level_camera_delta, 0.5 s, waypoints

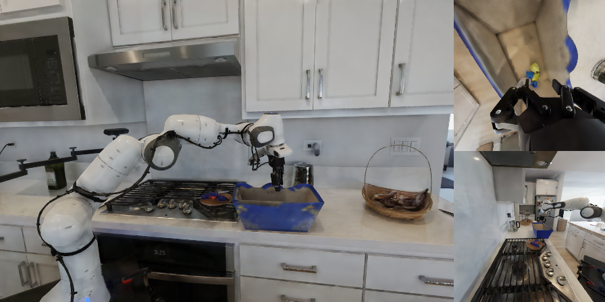R 233 340 981, 12 98 13, 43 -17 89, 60. Camera 519, 0 17 99, 100 3 0

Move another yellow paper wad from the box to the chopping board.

R516658518500500500501
